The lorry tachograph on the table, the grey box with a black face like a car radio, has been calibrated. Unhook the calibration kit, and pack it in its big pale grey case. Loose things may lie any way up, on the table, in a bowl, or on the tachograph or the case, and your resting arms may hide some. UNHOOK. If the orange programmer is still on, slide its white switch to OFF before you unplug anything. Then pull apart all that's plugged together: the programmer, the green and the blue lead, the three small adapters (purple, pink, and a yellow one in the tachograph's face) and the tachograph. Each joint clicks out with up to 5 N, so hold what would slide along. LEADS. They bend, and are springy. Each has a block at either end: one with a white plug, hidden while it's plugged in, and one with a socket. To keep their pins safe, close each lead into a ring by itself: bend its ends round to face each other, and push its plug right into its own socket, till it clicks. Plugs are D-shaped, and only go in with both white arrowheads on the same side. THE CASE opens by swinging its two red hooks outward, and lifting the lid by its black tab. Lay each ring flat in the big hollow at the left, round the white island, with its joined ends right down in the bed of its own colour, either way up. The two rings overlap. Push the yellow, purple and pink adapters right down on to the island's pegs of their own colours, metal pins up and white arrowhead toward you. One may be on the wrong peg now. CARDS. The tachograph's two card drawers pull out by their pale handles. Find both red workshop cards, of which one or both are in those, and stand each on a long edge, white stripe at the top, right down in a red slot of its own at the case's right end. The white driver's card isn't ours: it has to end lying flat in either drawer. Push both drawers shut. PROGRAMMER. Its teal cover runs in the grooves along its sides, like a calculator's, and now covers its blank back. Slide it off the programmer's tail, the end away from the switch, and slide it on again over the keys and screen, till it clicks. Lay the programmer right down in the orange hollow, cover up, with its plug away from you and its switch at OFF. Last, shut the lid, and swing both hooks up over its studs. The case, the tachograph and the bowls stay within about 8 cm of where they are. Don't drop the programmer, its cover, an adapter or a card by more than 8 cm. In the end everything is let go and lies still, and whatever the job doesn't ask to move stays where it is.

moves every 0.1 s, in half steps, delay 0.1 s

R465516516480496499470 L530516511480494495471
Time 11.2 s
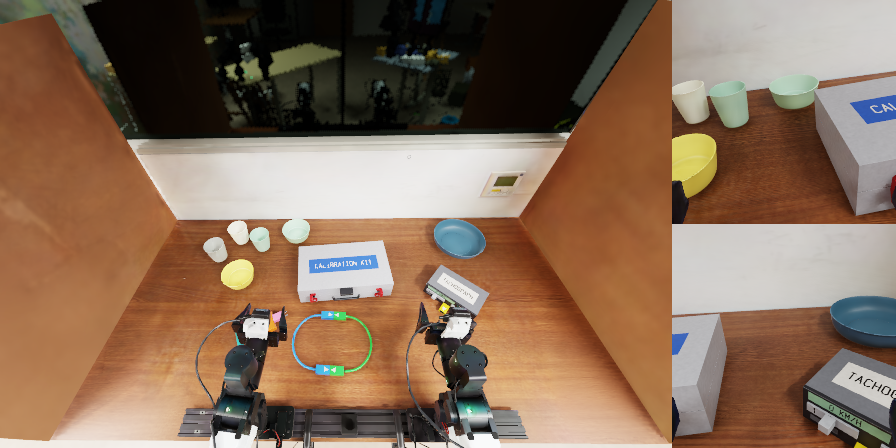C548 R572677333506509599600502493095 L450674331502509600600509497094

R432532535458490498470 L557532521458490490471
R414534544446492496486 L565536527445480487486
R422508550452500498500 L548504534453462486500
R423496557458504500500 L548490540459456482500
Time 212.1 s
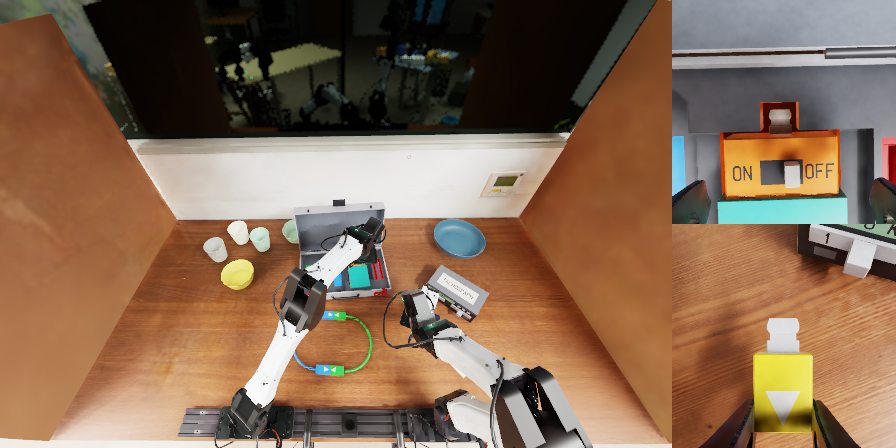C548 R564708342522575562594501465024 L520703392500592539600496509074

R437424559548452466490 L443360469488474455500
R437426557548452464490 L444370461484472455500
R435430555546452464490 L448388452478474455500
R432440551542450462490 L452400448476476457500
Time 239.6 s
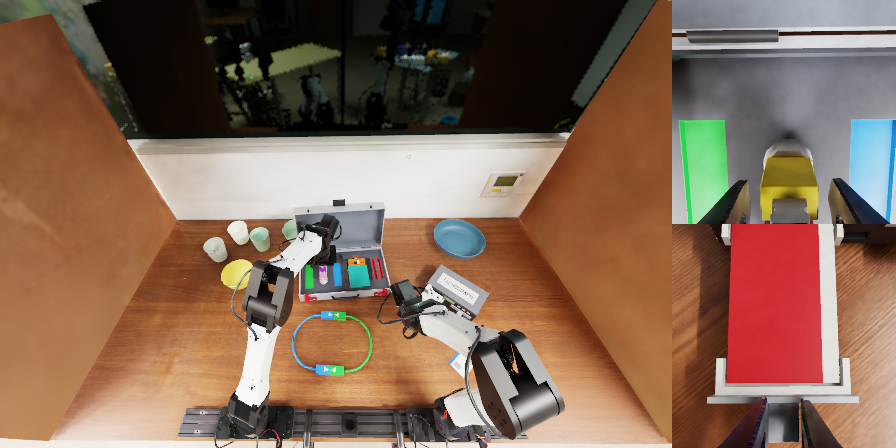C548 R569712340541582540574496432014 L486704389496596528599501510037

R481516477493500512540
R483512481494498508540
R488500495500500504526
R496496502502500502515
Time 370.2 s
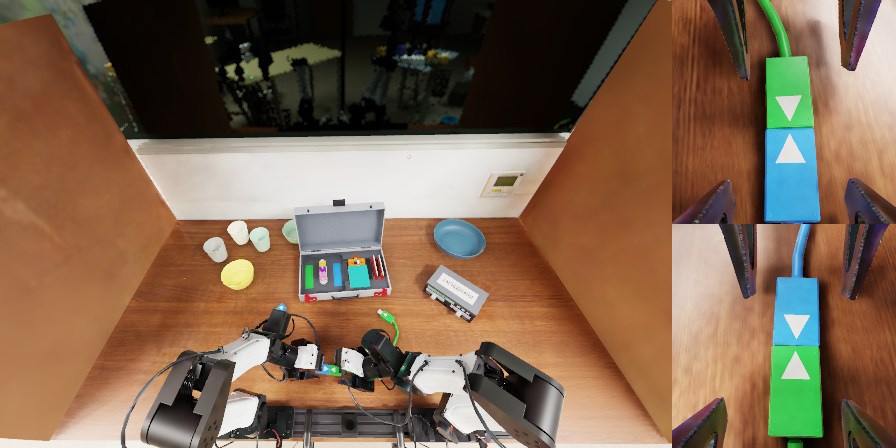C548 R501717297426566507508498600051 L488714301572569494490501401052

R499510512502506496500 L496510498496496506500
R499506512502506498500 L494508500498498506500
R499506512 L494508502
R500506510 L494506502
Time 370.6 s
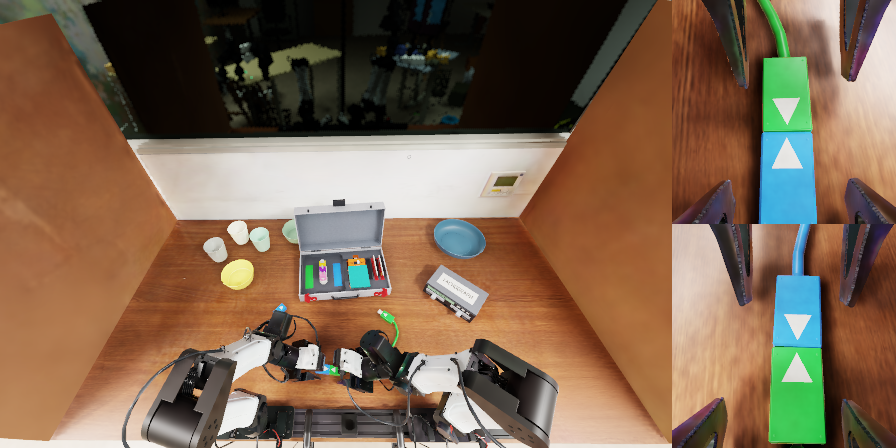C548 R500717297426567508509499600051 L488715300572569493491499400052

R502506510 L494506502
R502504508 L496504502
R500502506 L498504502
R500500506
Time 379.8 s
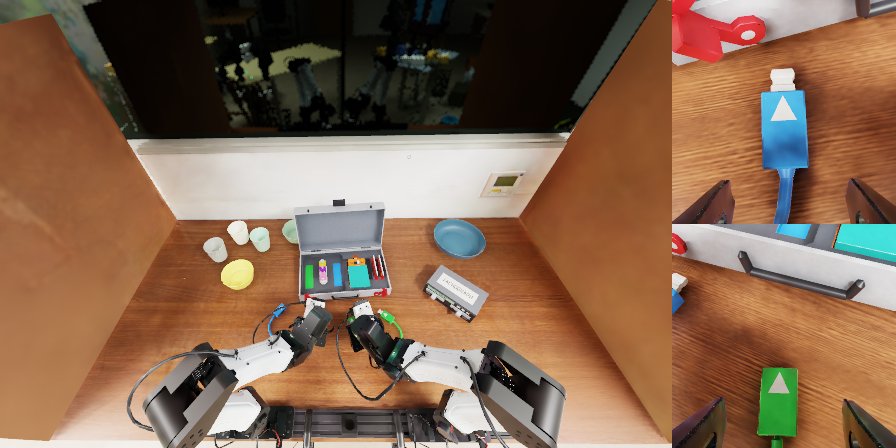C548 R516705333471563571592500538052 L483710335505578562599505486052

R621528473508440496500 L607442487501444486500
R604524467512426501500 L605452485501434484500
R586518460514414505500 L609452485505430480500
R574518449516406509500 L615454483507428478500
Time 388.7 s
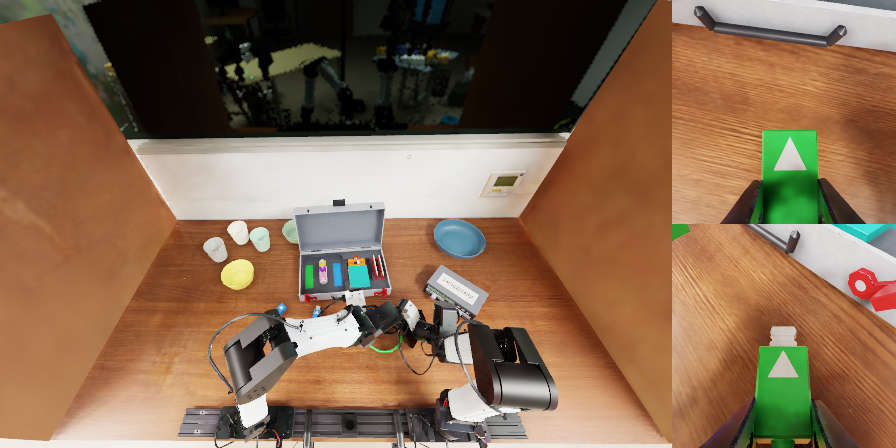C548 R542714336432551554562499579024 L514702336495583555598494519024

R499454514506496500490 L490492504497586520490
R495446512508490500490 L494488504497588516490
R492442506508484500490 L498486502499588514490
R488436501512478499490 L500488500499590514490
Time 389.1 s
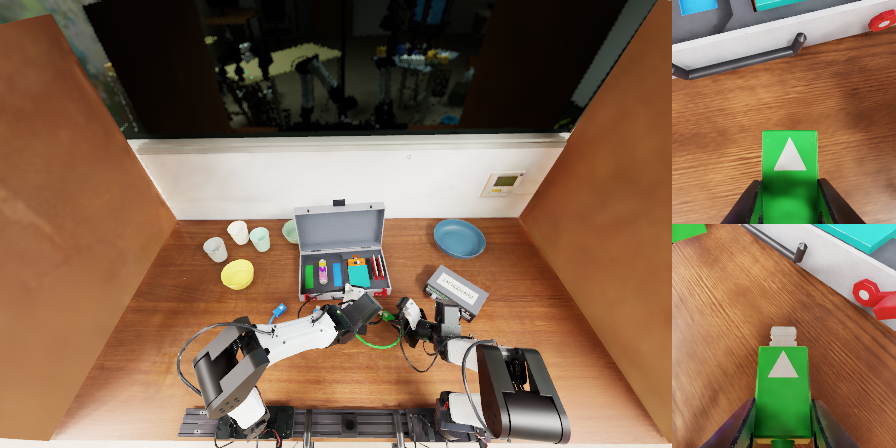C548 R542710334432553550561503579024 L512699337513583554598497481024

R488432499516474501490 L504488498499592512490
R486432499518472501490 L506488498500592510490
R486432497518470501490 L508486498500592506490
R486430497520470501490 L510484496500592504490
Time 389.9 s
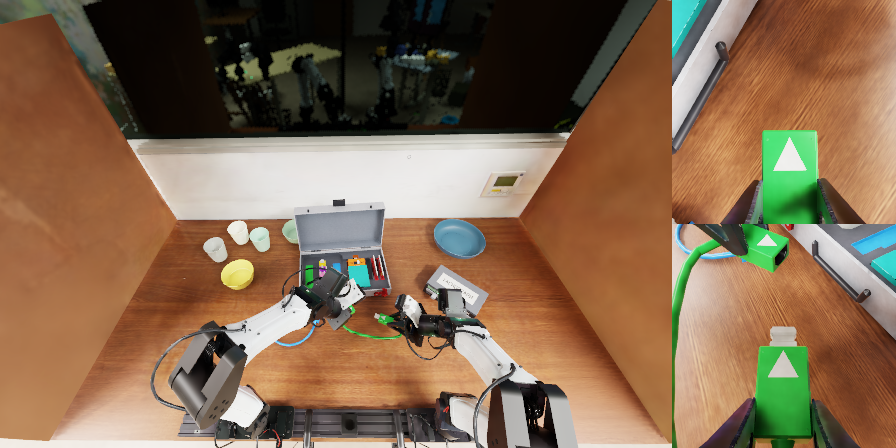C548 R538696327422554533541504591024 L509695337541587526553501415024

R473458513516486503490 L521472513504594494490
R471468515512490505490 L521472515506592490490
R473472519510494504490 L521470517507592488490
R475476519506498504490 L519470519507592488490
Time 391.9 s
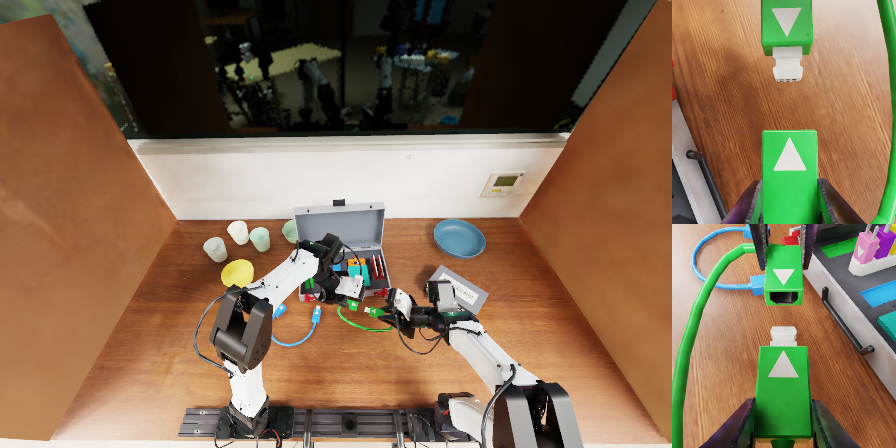C548 R531690330419550531534498594024 L511687338550585484469501405024

R486502503504500506490
R480510497500500508490
R480522489492500508490
R485530481486500507490
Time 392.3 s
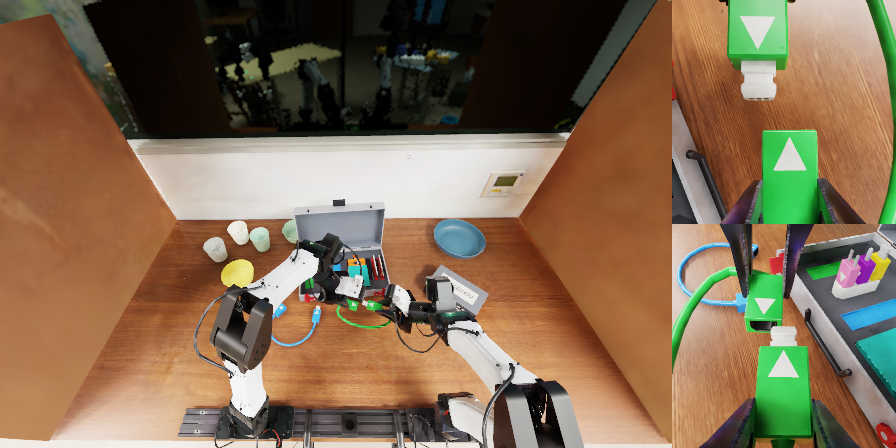C548 R529688334418545535534490593024 L511687338550585484469501405024

R485530481488500507490
R483528481490498508490
R485528479488498507490
R491528478488498505490
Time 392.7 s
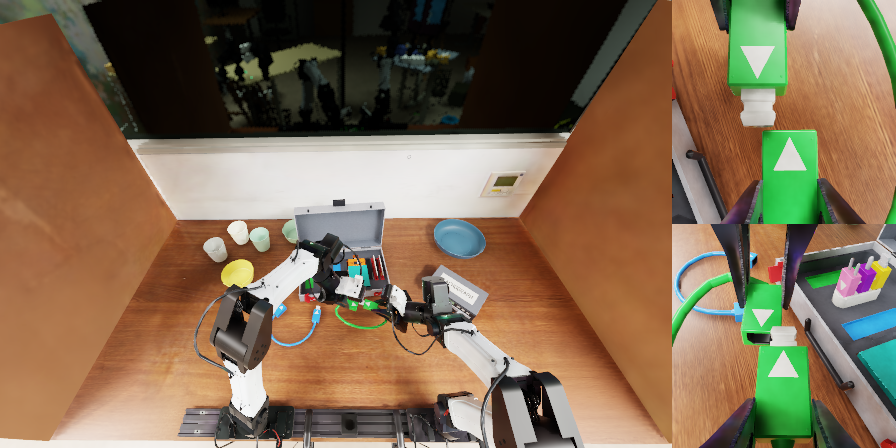C548 R526689335417542535535490593024 L511688338550585484469501405024

R495526476488498503490
R495524476488498503490
R495524476488498501490
R497524476490498502490
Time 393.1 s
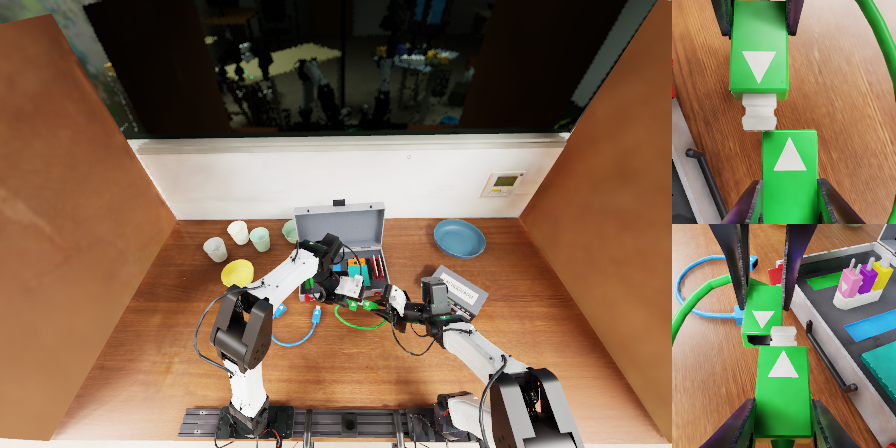C548 R526689335416541535535492593024 L510688338550585484469501405024

R497522476490498502490
R497518482492498502490
R498506492
R500502496
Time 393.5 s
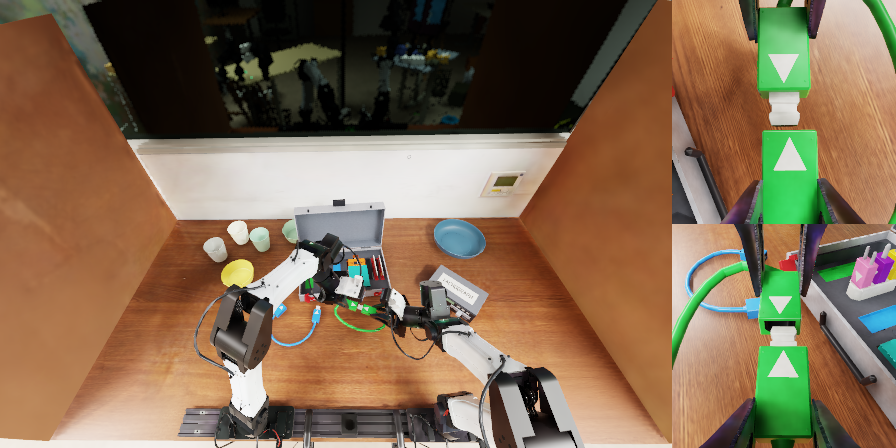C548 R525691332416542533534496594024 L510688338549586484469501405024

hold
hold
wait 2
R498500502
R496500504
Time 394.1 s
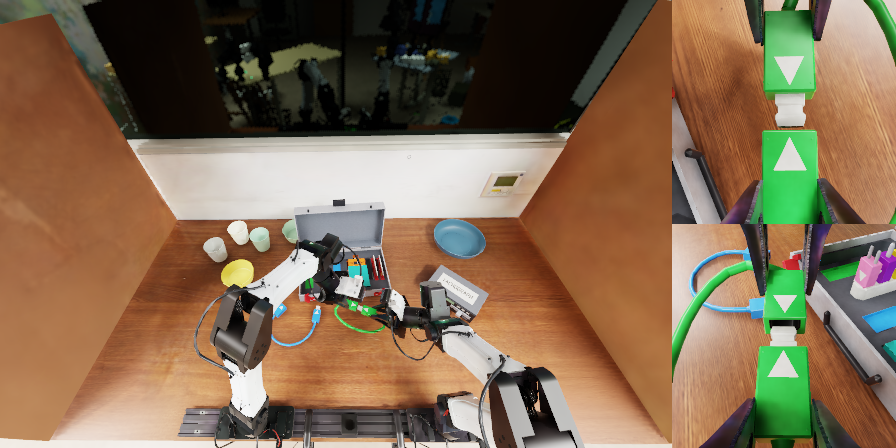C548 R525692332415542532534497594024 L510688338550585484469500405024

R492500504
R492502504
R492504504
R492502504
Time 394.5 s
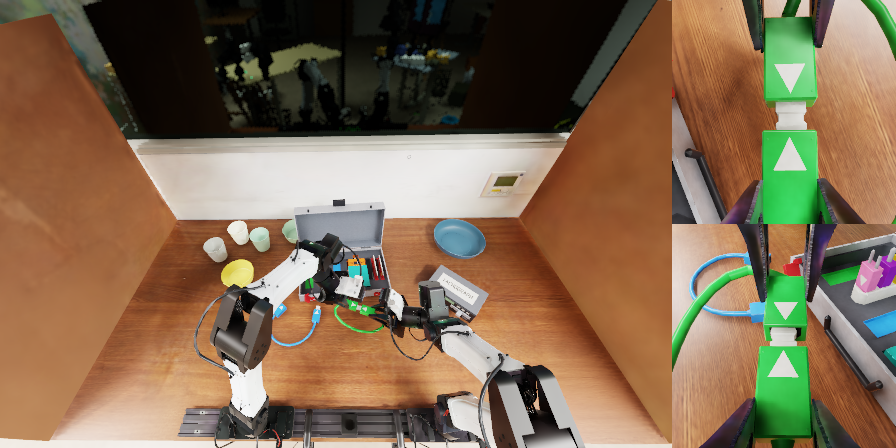C548 R524691332415541532534496594024 L510688338550585484469500405024

R494502504
R498502502
hold
hold
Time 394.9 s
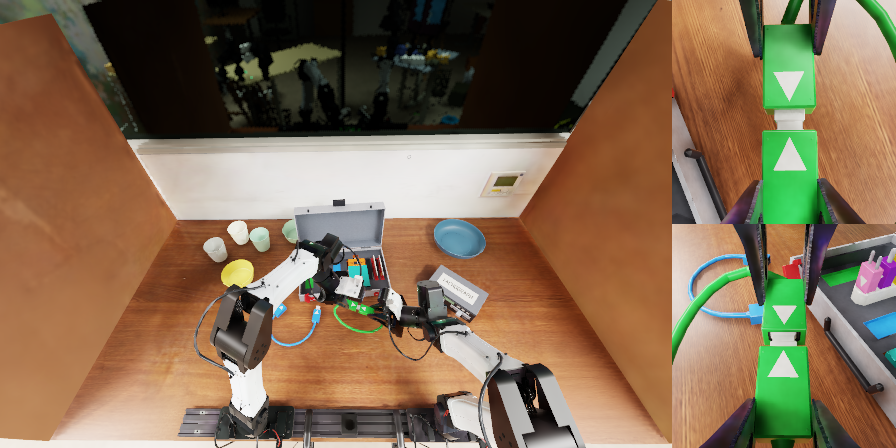C548 R523691332415542532534497594024 L510688338550585484469500405024

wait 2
R494500504 L502498498
R488496505502500498490 L506498498
R490496506 L506496498
R488494507 L506496498500500498490
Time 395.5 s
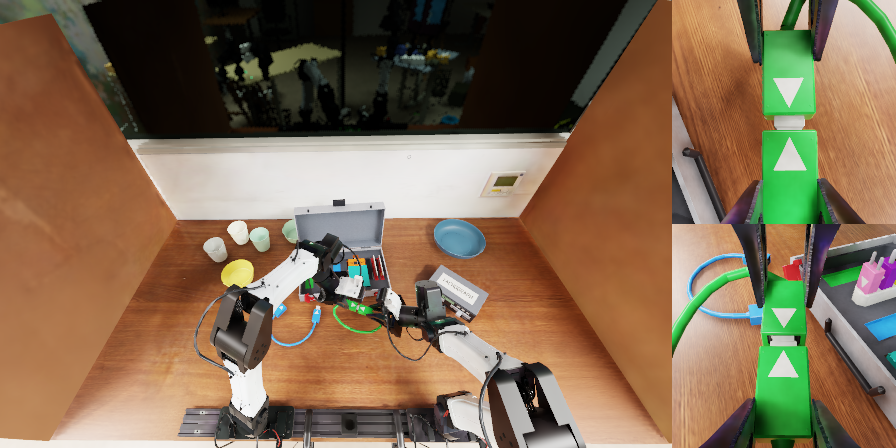C548 R522692333415542532534496594024 L510688338549586484469500405024

R486490507504500502490 L510494496500502496490
R486488507 L512494495498502494490
R492490506 L512492495498502494490
R496492504 L512494495
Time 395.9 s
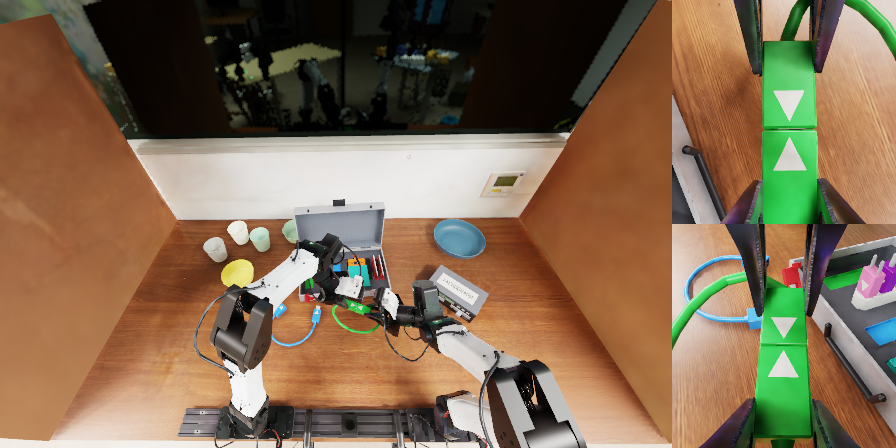C548 R521692333416542533534496594024 L510688338549586484469500405024

R496492504 L512494495498502494490
R496492504 L512494495498502494490
R496492504 L512494495498502494490
R498492504 L512492495498502494490
R498492504 L512494495498502494490
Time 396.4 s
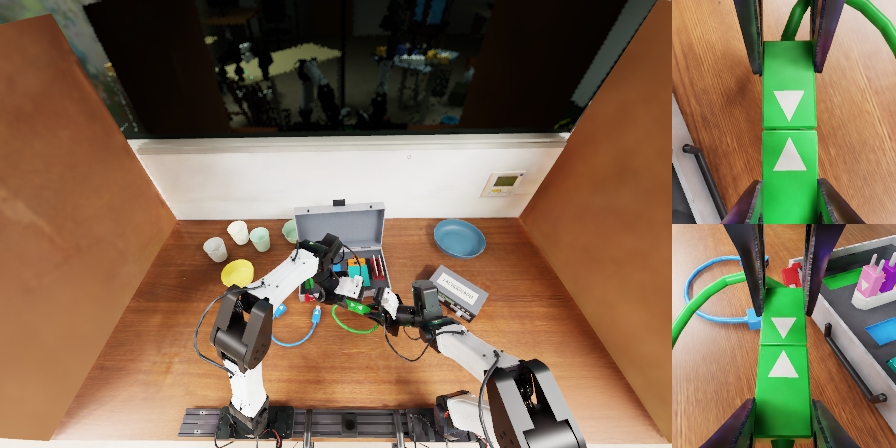C548 R521692333416542533535496594024 L510688338548586484469500405024

R498492502 L512494495498502494490
R494486504504496502490 L514492493498504492490
R490482506506496502490 L516490491496504490490
R488480505508496504490 L517488489496504490490
R490480506508496502490 L517488489496504490490
R490482504506496504490 L519490489496506490490
R490482502504496504490 L519490487496506490490
R492482502504496504490 L519490487496506490490
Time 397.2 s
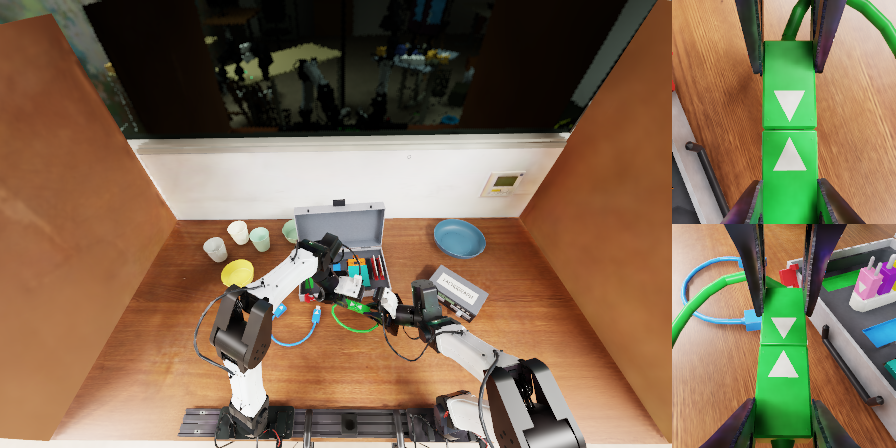C548 R520691334416542534535495594024 L510688339548586485469501405024

R492484502504494504490 L519490485494504490490
R490482502504494504490 L519490485494504490490
R490482502504494504490 L519490485494504490490
R492482502504494504490 L519490485494504490490
R492482502504494504522 L519490485494504490490
R490482502504494504522 L519490485494504490490
R492484502504496504518 L519492485494504490490
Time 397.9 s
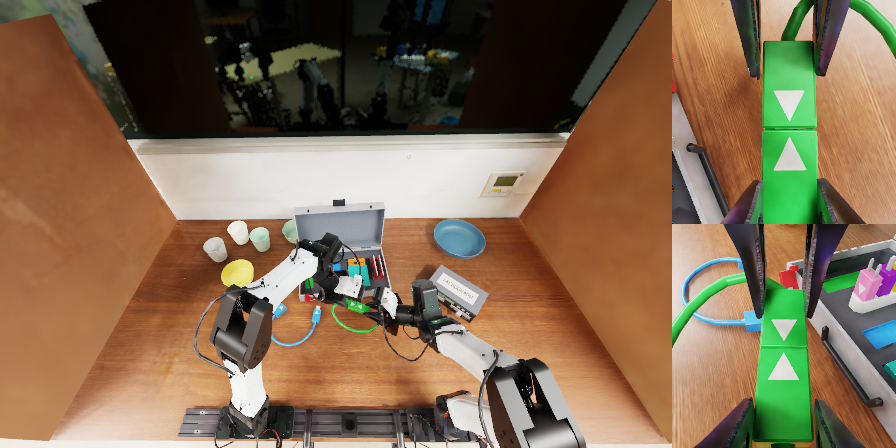C548 R520691334415541533534494594035 L511687338550585483468500405024

R500492504
R506500506 L492504506
R506500506 L490506508
R524496499 L486508509504498506490
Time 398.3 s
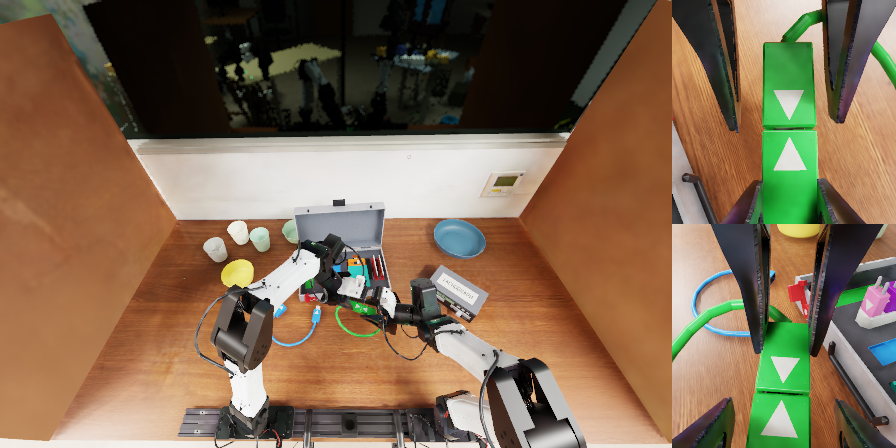C548 R518689333413539531531494595044 L513686336554582481467500406024

R542492492498506496500 L481510513506496510490
R557486487500504496500 L477512515507496512490
R559476487508502496500 L473512517507496514490
R536478492514498499500 L465510530507472512490
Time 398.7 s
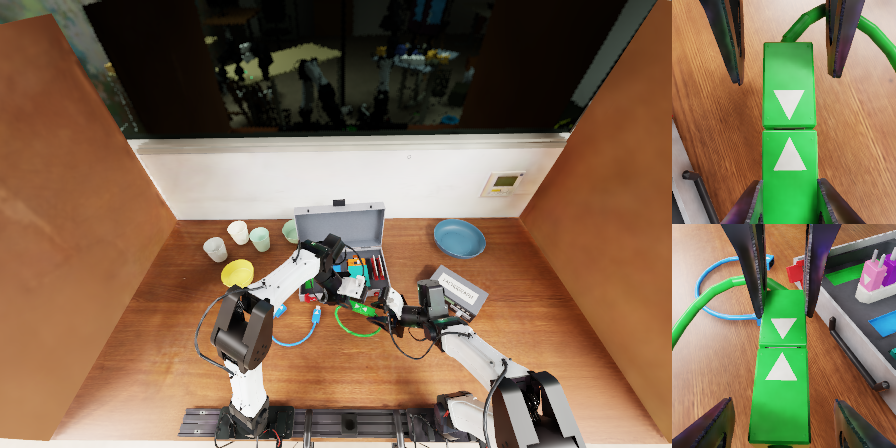C548 R525690331415543531535501594044 L513686336553583481467500406024

R516482497516496499500 L454506544506450508490
R504488496510494500500 L440504545502430508490
R504492498506498500500 L434502537496422508490
R504492498 L436502535492418508490
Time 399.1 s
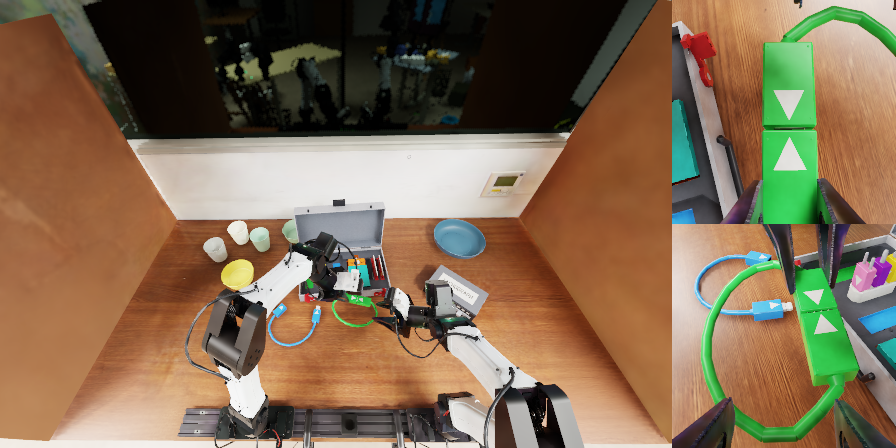C548 R527688331415542532534497594044 L510686344556583497486506401024

R504494498 L436506535490414506490
R504496498 L434510539490412506490
L432510539490410506490
L430510541492410506490
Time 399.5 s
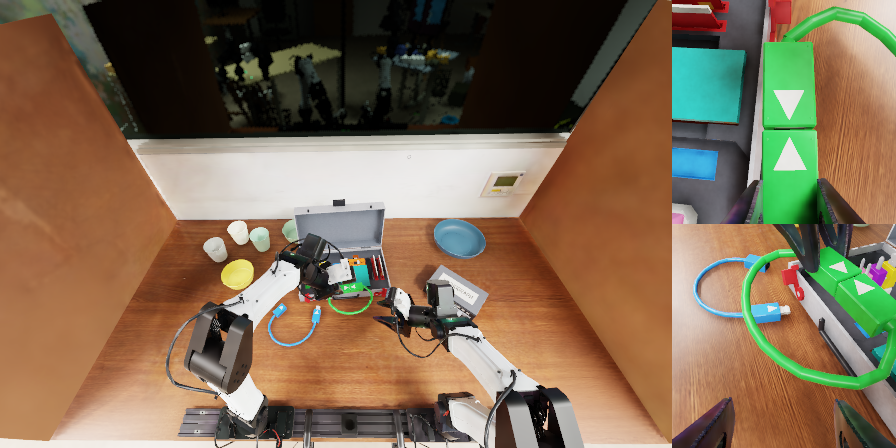C548 R528687331415541533534495594044 L504685351555581518524505403024

L428510541492408504490
L426510543492408504490
L424510543494406504490
L424508545496406504490
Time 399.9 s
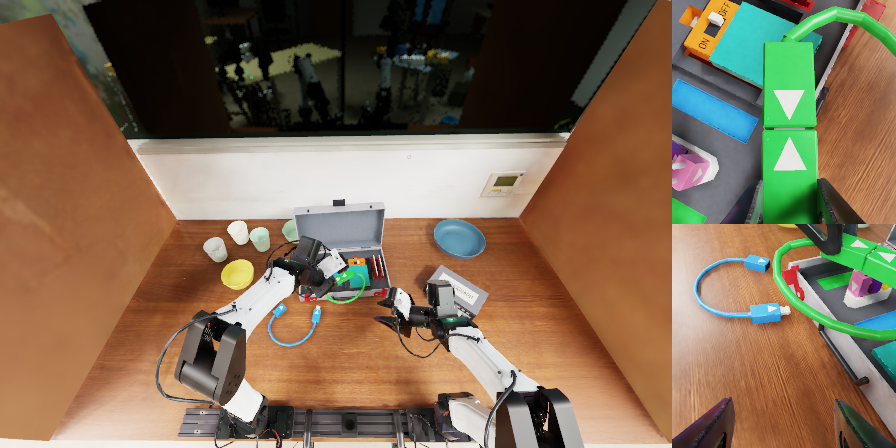C548 R528687331415541533534494594044 L498684358547581535559502419024

L422506544496404504490
L420504546498404504490
L420502546500404504490
L422500548502406504490
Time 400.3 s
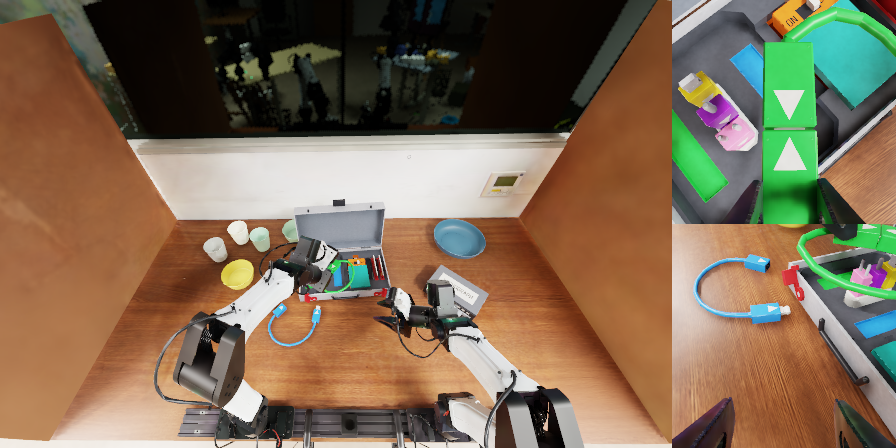C548 R528687331415541533534495594044 L491685364531582548586498449024

L423498555504404504490
L427508559506408504490
L429518555506412506490
L444538539506434508490
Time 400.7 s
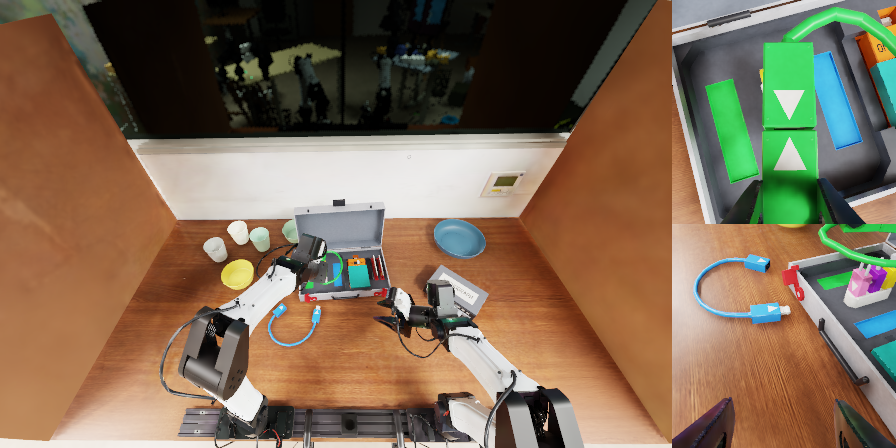C548 R528687331415541533534495594044 L483686370511583555599496486024

L457548528508454508490
L467532519508472510490
L468530501501480512490
L468528495499484514490
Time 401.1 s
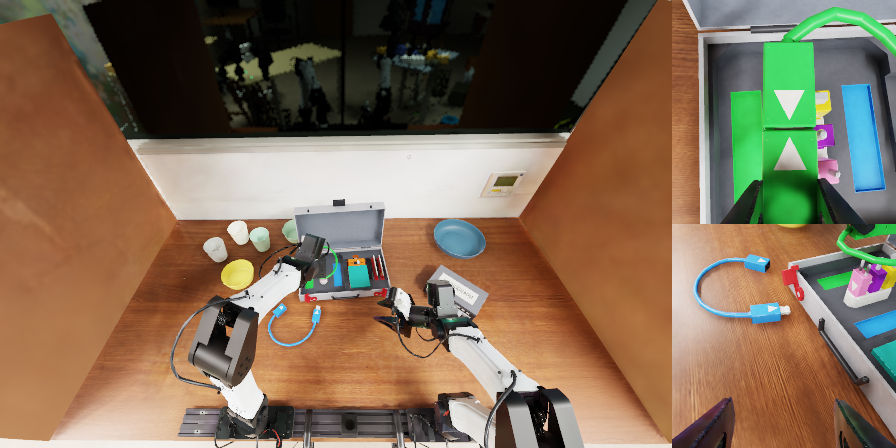C548 R528687331415541533534495594044 L480690375503581558600494504024

L470526495499486514490
L470526495499486514490
L470524495499488514490
L474520495499488514490
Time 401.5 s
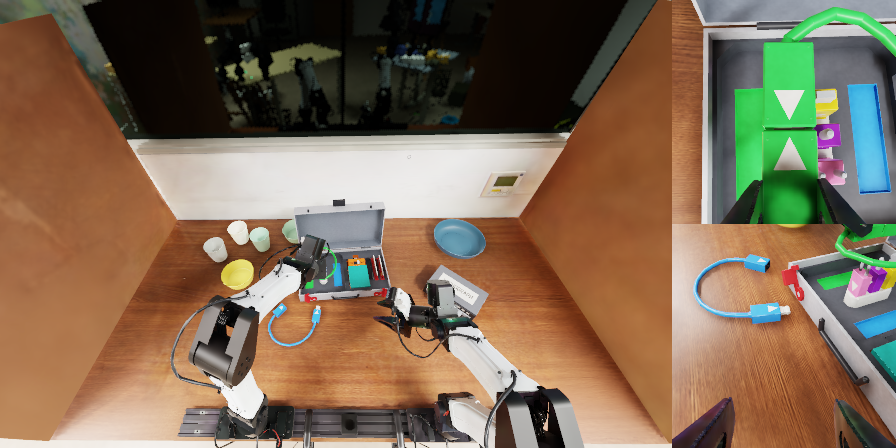C548 R528687331415541533534495594044 L479691375501581558600495506024

L480510499502492510490
L486502501502494508490
L490500502
L496500500
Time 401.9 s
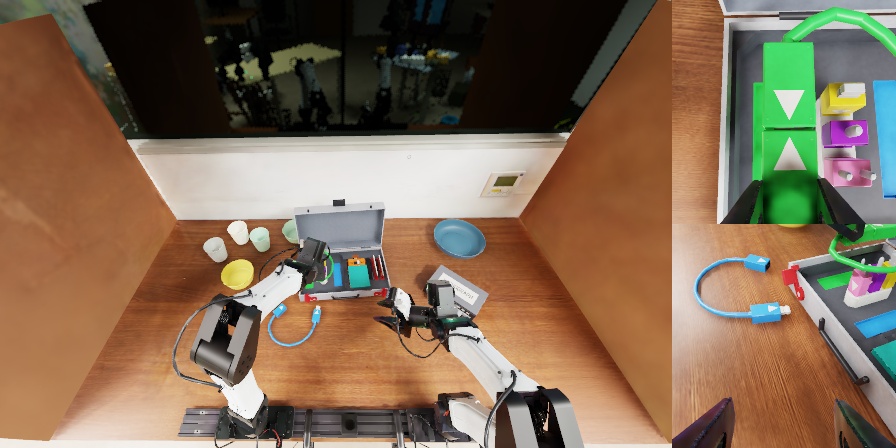C548 R528687331415541533534495594044 L477693375495581558600499510024

hold
hold
hold
hold
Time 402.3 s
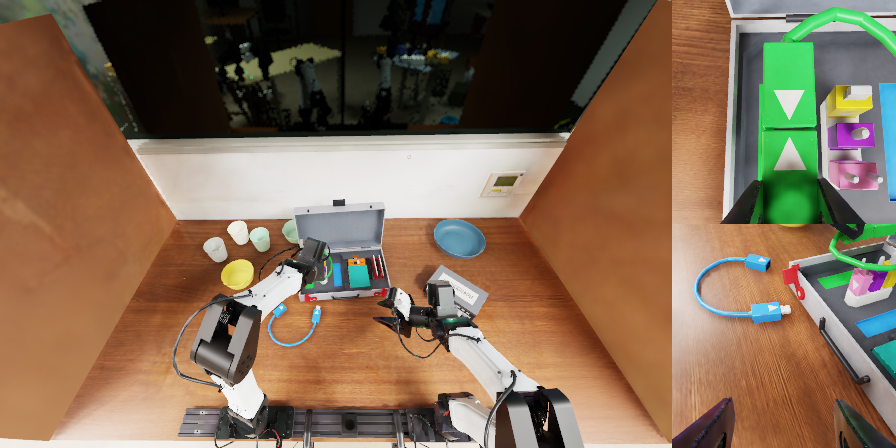C548 R528687331415541533534495594044 L476693375493581558599500511024

L502522500
L502542500
L502562498
L500566494494502502490
L500544494
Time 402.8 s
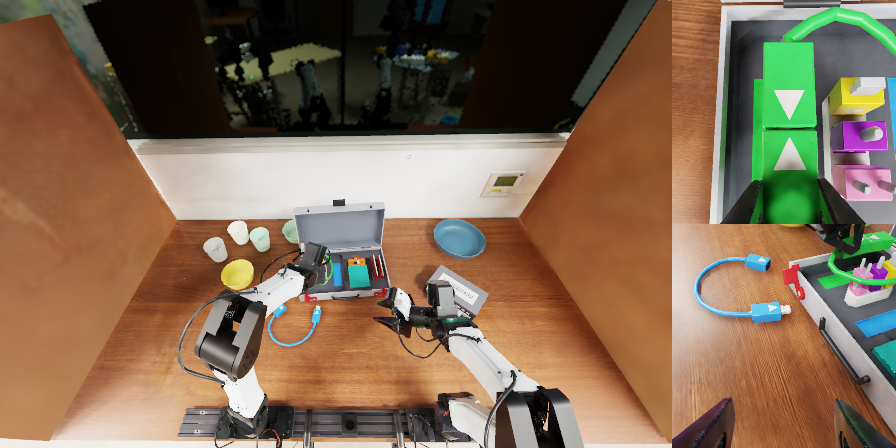C548 R528687331415541533534495594044 L477700375493581558599500511024

L502534498
L504528500
L502528500
L498528496
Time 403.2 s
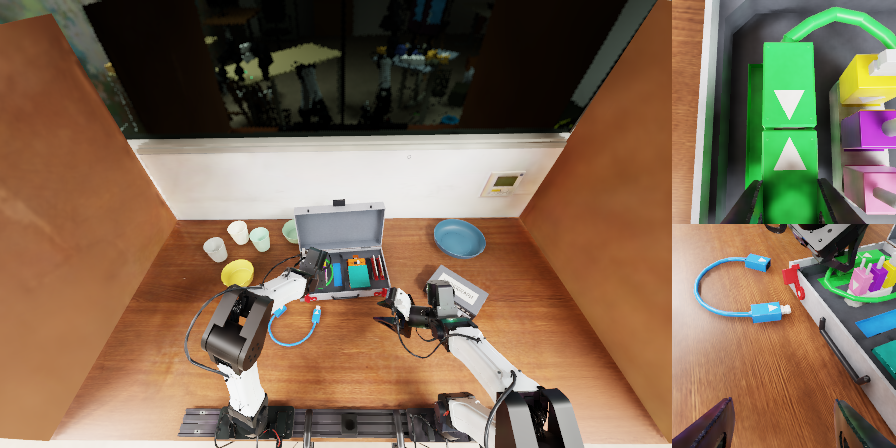C548 R528687331415541533534495594044 L477706375493582557599501511024

L496522498
L496518498
L490512498
L484506499
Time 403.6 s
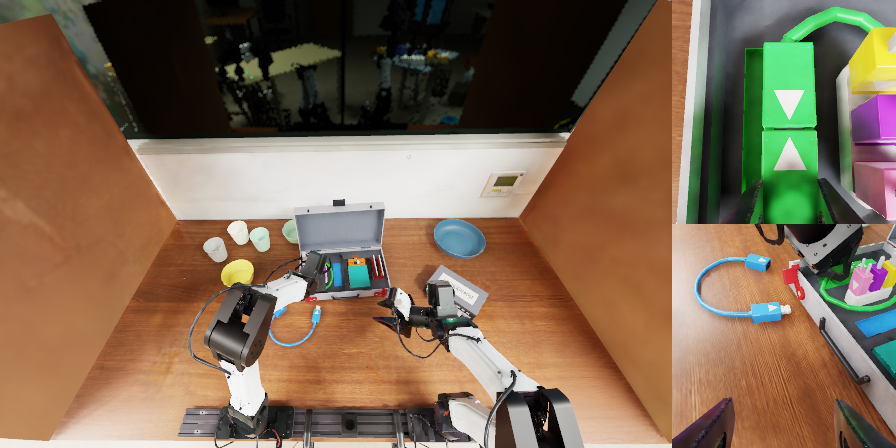C548 R528687331415541533534495594044 L476709374493582557599501511024

L482502501
L482500501
L484496503
L490494504
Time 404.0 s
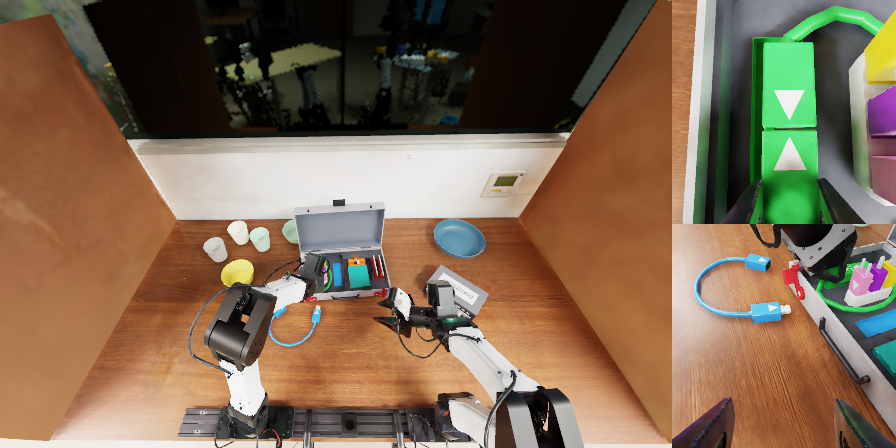C548 R528687331415541533534495594044 L475711373492582556599502511024

L494492506
L494492506
L494492506
L494492506
L496492504
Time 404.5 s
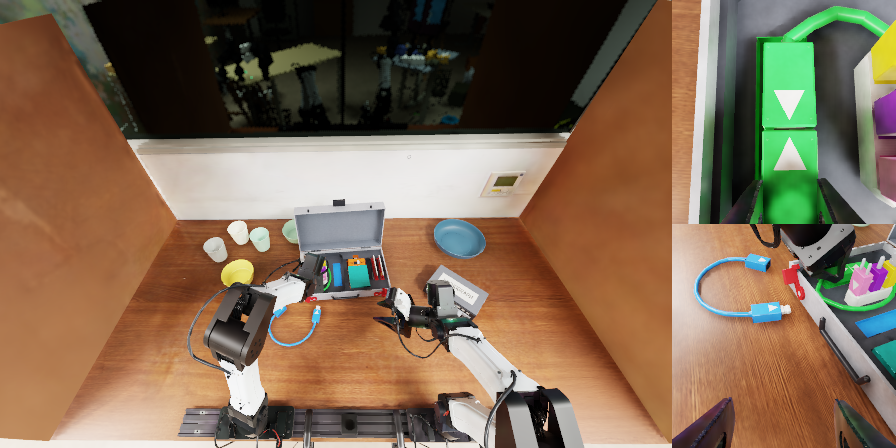C548 R528687331415541533534495594044 L474711374493582556599501510024

L498492502
L500492502
L500490502
L500490502
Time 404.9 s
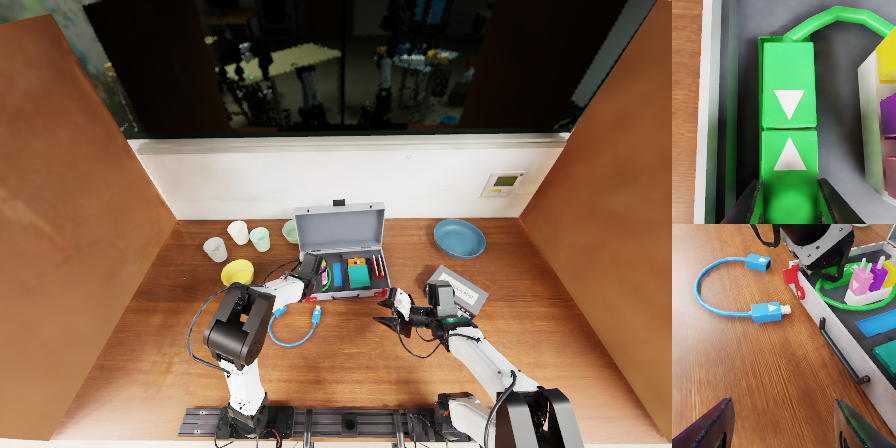C548 R528687331415541533534495594044 L474711374494583556600501509024

L500490502
L500492502
L500494502
hold
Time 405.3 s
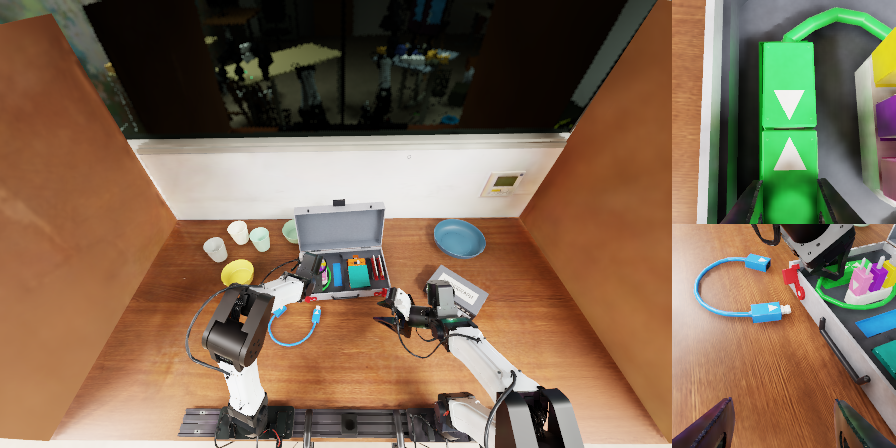C548 R528687331415541533534495594044 L474710374494582557600501509024

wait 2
L498500502
L496500502
L496504502
L498508502
L500516500
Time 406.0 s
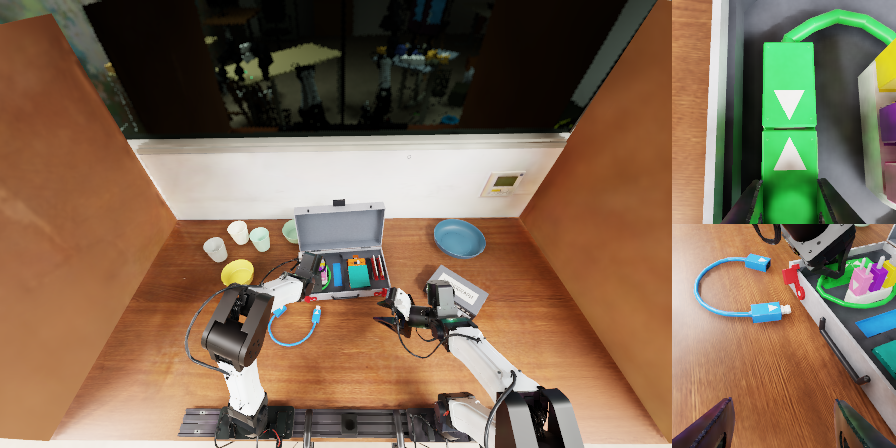C548 R528687331415541533534495594044 L473710374494582557600500510024

L500522498
L500528496
L500534494
L498536492494500504490
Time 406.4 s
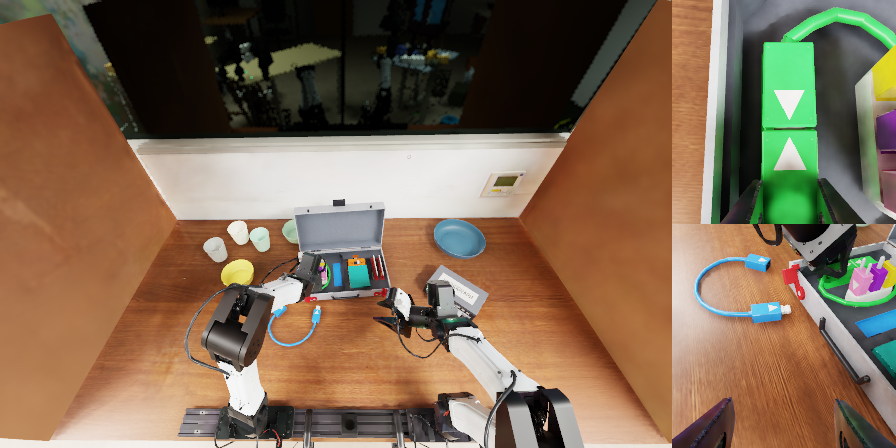C548 R528687331415541533534495594044 L474710375495580559600499510024

L498536492492500504490
L498534492492500504490
L498534492492500504490
L498534492492500504490
L498534492492500504490
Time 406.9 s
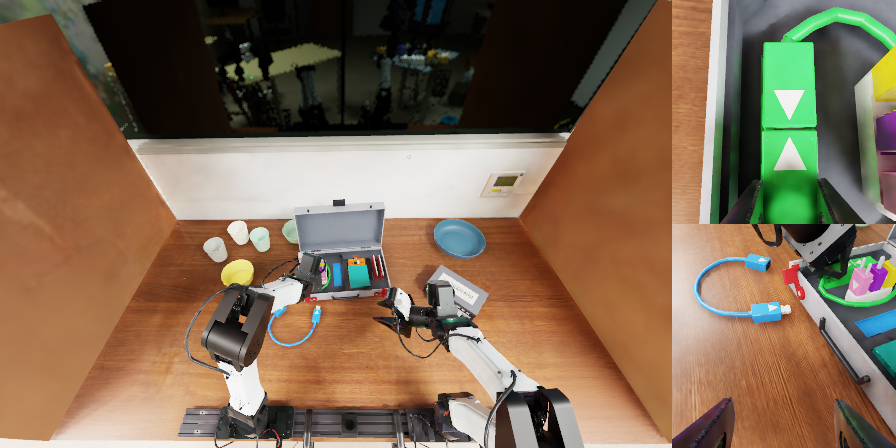C548 R528687331415541533534495594044 L474710375495580560599499510024

L498528492492500504490
L500516496
L500510496
L500510496
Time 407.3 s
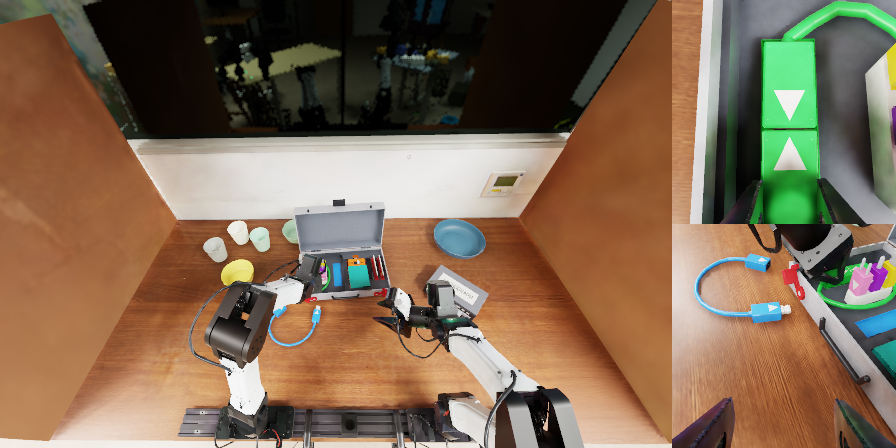C548 R528687331415541533534495594044 L473713375494581558599500510024

L502508498
L502508498
L502506498
L500502498500500500514
L500496500500500500509
L500498498500500500506
L490498500
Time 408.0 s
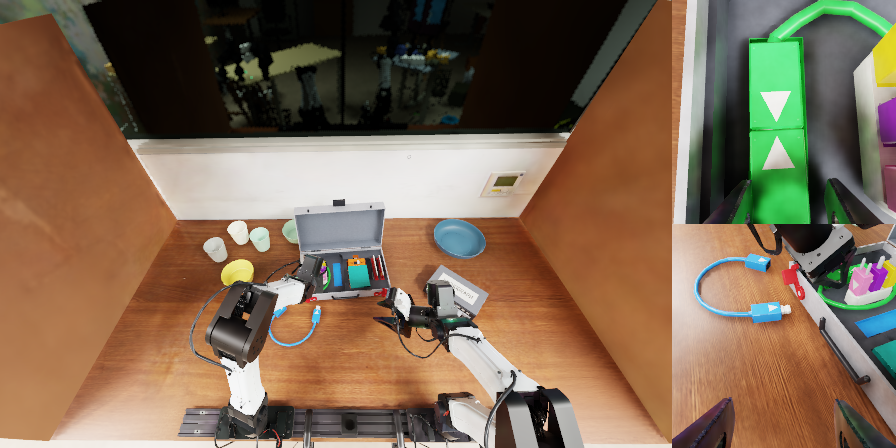C548 R528687331415541533534495594045 L475713375495581558600500509033

L492496500
L492496500
L492496500
L492496500
L492496500
L494496500
L494496500
L494496502
L494496502
L494496502
L496496502
L496496502
L496496502
L496496502
R470508499490522496508 L498466502
R440514499482544491508 L500438502
R424522499466566490500 L496410504
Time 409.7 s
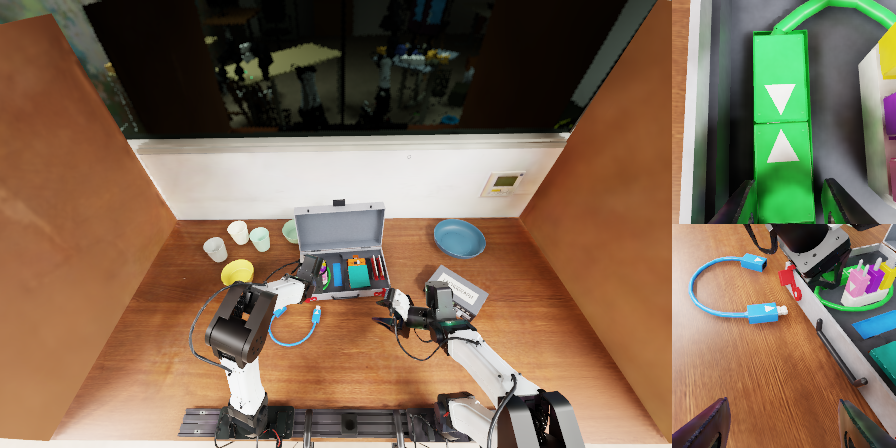C548 R525687330416542536536492593050 L474713373494583555600501509031

R431532511456586490500 L495392514512502497500
R443538525455600488500 L476410493524518493500
R448534536461606486500 L459434468535536490500
R446518546469610487500 L445478423531554489500
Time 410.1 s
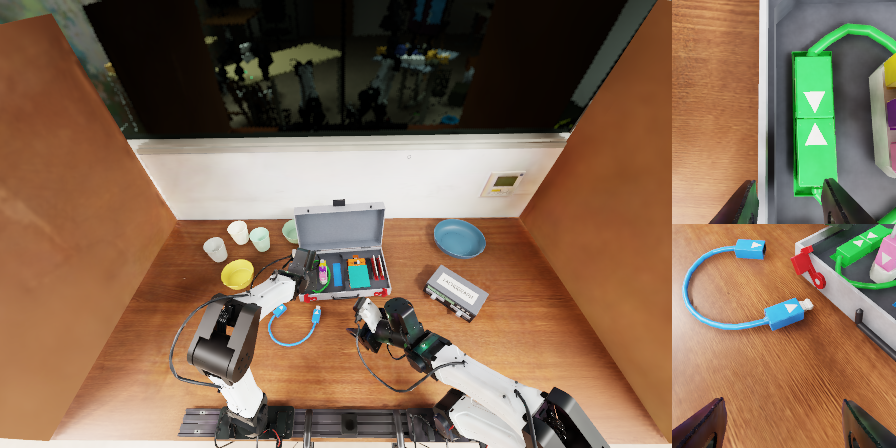C548 R508693324432558545557503582052 L467701371494580559600500510031

R442500547478610491500 L450510402524568493500
R438492545484608493500 L461520396524578493500
R432490541486606495500 L471516399528584491500
R422486535490602500500 L476508401535590490500
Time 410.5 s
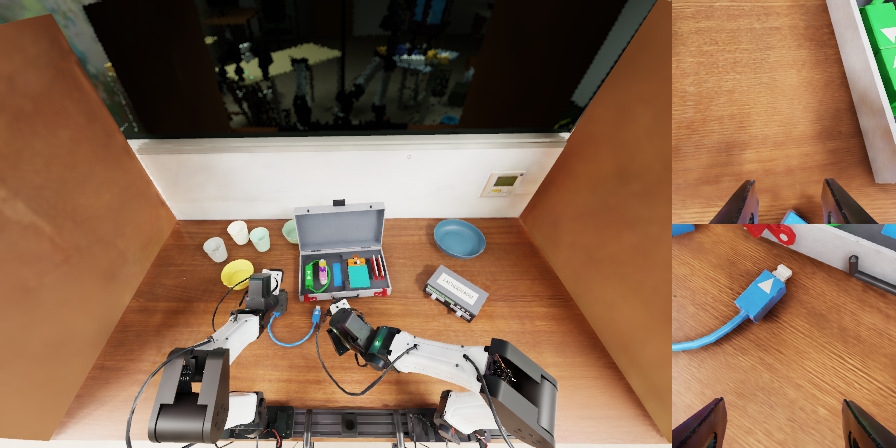C548 R498700325468577555587501549052 L448703355507572569600497492031

R413486530494598504500 L482502403541594488500
R413496530496590506500 L494500414547598488500
R414510532500582510500 L503498426555600488500
R440526539505560512500 L535492484556582493500
